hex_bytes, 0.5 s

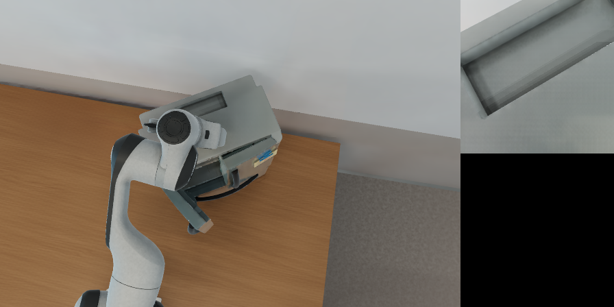R -106 1117 315, 2 97 24, 99 2 -17, 22. Camera 1740, 0 97 22, 100 0 0

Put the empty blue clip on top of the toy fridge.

7F87F581C7FE80C7F8D7E
